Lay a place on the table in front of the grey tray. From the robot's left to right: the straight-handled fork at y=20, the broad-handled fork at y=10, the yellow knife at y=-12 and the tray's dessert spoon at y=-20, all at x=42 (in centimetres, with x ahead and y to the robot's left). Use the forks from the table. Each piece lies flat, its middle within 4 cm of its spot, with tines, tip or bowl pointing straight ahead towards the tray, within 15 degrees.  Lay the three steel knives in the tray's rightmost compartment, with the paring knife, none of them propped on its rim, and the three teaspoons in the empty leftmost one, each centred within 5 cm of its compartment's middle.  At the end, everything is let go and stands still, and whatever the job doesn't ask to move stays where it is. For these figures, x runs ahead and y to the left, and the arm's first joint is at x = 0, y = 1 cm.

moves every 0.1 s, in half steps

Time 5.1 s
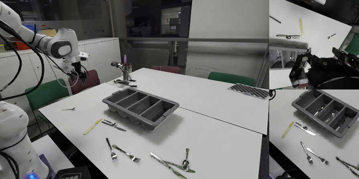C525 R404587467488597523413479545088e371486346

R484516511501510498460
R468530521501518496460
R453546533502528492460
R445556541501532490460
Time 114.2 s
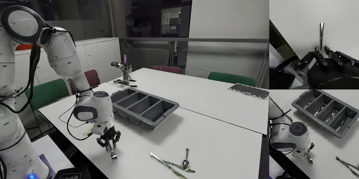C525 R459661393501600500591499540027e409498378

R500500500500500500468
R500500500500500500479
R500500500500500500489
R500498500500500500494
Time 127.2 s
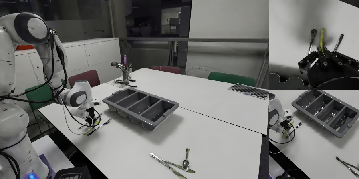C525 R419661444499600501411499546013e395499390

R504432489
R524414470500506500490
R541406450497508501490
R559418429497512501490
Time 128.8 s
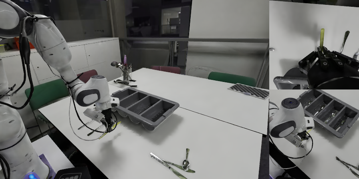C525 R456647414501600501422500562013e399492372

R563510434500510506490
R563520441499510504490
R557526449499508504490
R547526460499506504490
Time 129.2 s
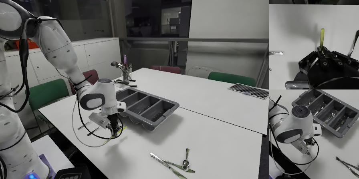C525 R465649405500600501425500566013e404493372

R531532476
R521532488
R512532495
R507530498
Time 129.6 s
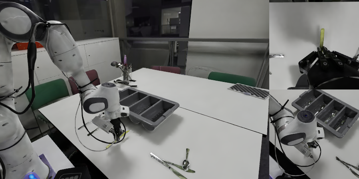C525 R468654402500600500426500567013e408496375

R506524500
R506518500
R506514500
R506514500
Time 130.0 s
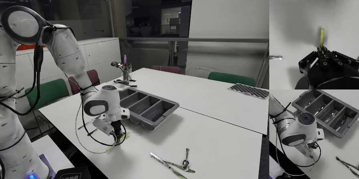C525 R468658402500600499426500567013e411498377

R506514500
R506510500
R504506499
R504500501
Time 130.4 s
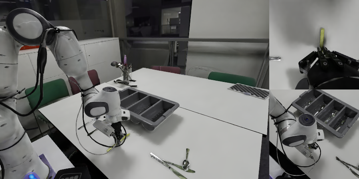C525 R468660402499600499426500567013e413500378

R504498501
R504496501
R504496501
R504496499
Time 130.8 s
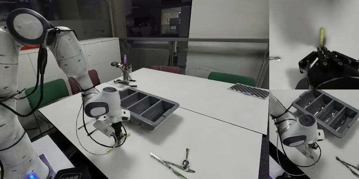C525 R468660402499600500426500567013e413500378

R503496499
hold
R497496501
R497496501
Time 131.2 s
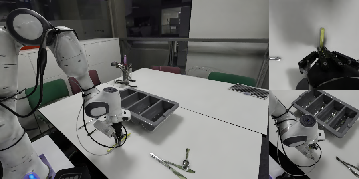C525 R469660402499600501426499567013e414500377

R497496501
R497496501
hold
R498496499500502500522
R498496499500502500522
R498498499500502500521
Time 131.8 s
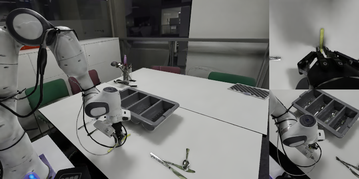C525 R469659402499600501426499567027e413499377

R498498499500500500512
R501468496500498500500
R506436494499494502500
R525428476497480503500
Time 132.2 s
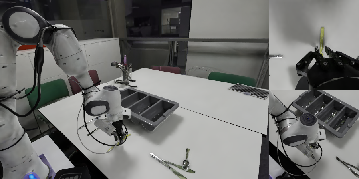C525 R470656403500600501425499566035e412498375

R542430463494464504500
R556450451494454504500
R567470444492448506500
R574488442489446507500
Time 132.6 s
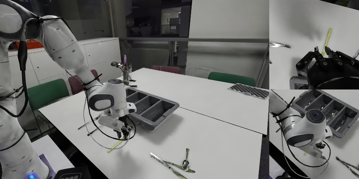C525 R478647397500600500413500549035e409495370

R578496441489446507500
R579502444489446507500
R581506444488444505500
R583510445488444505500
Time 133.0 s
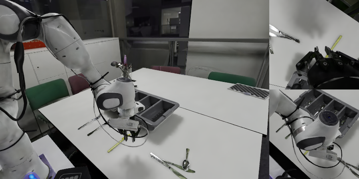C525 R489644390500600497403500524035e412496367

R583510445488444505500
R584510443487444506500
R586510444486444504500
R586510444486446504500
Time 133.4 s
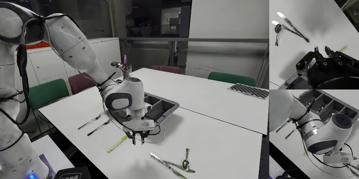C525 R500643382501600493400501497035e417498366

R585512446486446504500
R583512445488446505500
R585512446488444505500
R584512448489444503500
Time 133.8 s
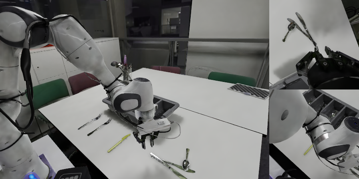C525 R512642375505599490405501470035e422501365

R581512451489446503500
R560514465491460503500
R554514469491464503500
R549514474492468504500
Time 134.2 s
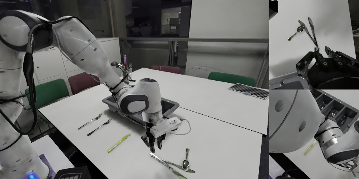C525 R521641369508599489413501451035e425503363

R546514475492470504500
R542516474493474502500
R535516476493476502500
R530518480493480502500
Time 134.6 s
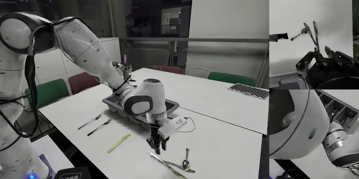C525 R526640366510599488419501441035e428504362

R528518484495482503500
R527518488495484503500
R528518486495484503500
R528518486495484503500
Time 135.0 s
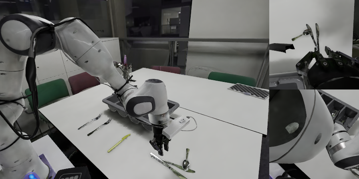C525 R528640364511599488424501436035e429505361

R523518488495488503500
R518518491495492503500
R512518495495494503500
R508518496497496503500
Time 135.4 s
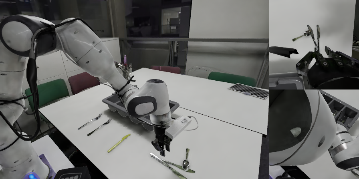C525 R530640364512599488425501433035e430506361

R508518496
R508518494
R506518494
R505514497
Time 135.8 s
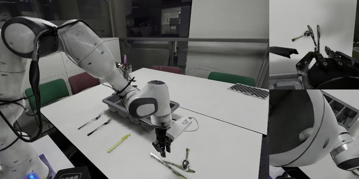C525 R530642363511599487426499433035e431507360

R503506499
hold
hold
R498496499
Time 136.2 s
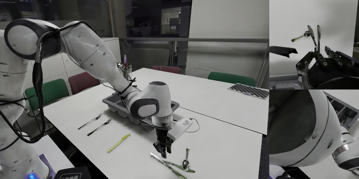C525 R531643363510599487426499432035e432508360

R496496499
R496498501
R496498501
R496498501
R496498501
R496498501
R496498501
R497520495503498503500
R502542488506496506500
R502560486508496507500
R508570488508498507500
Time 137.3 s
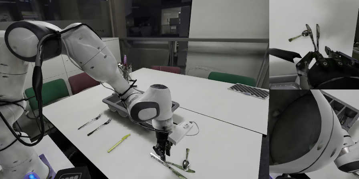C525 R529647361507599488428497431035e434509359

R515566494509498505500
R520552502508498501500
R523544507507500498500
R523538507506500496500
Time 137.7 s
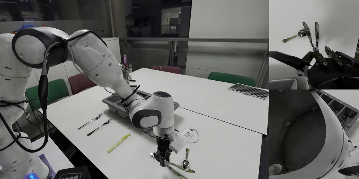C525 R529653360504599490428496431035e437513358

R522534509506500496500
R520530509504500495500
R521528507504500495500
R520528504504500495500
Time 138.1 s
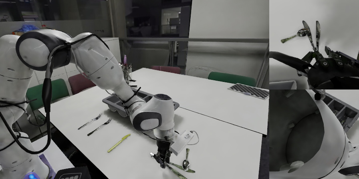C525 R529656360504599490428496430035e439515358

R520528504504500495500
R520530504504500495500
R520526504504500495500
R520520504504500495500
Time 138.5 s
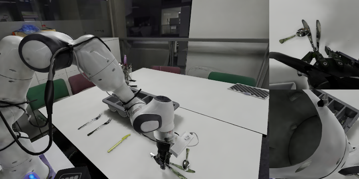C525 R529658360504599490428496430035e440516358

R520516504504500495500
R520514504504500495500
R520512504504500495500
R518514504504500495500
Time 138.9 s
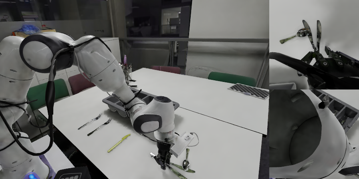C525 R530658360505599491428497430035e440516358

R516512503
R510510501
R506506502
hold
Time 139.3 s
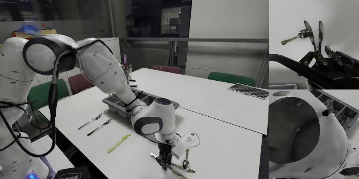C525 R532660361506599492428499430035e441518358

hold
hold
hold
R498500499500500500466
R498500499500500500466
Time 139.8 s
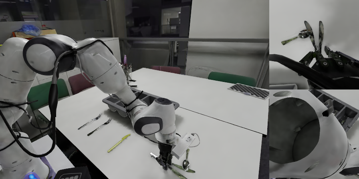C525 R532660361507599492428499430027e441518358

R498502499500500500468
R496504499499500502479
R496502499499500502489
R496502499499500502491
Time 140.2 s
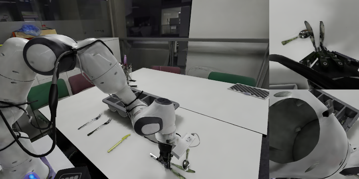C525 R532660361507599492428499430010e441518358

R496502499499500502491
R496502499499500502491
R496502499
R496502499
R496502499
R496502499
R496502499
R496502499
R496502499
R496502499
R496502499
R497468501500502500491
R497436503500504500491
R500396521500518500491
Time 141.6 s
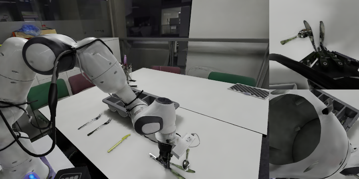C525 R531659361504600492428497431010e440517358

R504360539503530499491
R506346559503544497491
R505348569501552496491
R505366575501556496491
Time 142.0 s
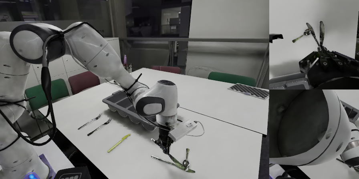C525 R532641368501600492416497446010e434510360

R504384577501556496491
R508408578501556496491
R511424577501554496491
R512440580501554496491
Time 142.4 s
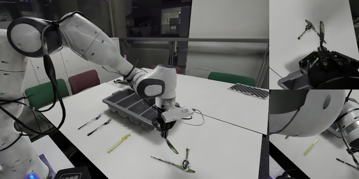C525 R531629381498600493405496469010e429507364

R513448582502552494491
R516460587502552494491
R518468588502550494491
R521478591502548494491
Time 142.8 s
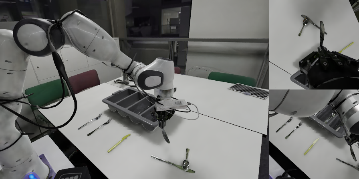C525 R531625394497600495400497491010e429507369

R523486590501548496491
R525490590499548496491
R527490591500548494491
R529490592500548494491
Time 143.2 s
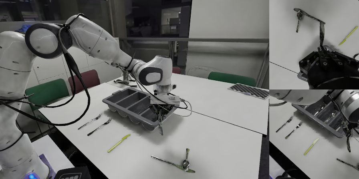C525 R531626408496600497401496513010e430511374

R528488593500548494491
R528488593500548494491
R530486594500548494491
R530488594500548494491
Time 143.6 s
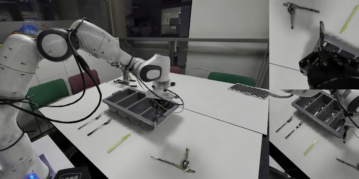C525 R531626422495600498406496534010e432515380

R530488594500548494491
R530488594501548492491
R530488594501548492491
R531492592501546492491
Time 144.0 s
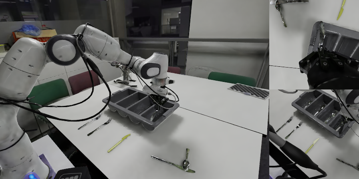C525 R532627436496600500415496553010e433520385

R531494592501546492491
R530520571500538494491
R529544552500530494491
R529566528500520494491
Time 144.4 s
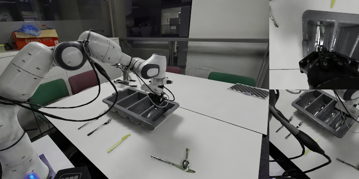C525 R532632446495600501424496565010e435527390

R529570514500514494491
R532550511501510492491
R532536511501508490491
R532526512502508488491
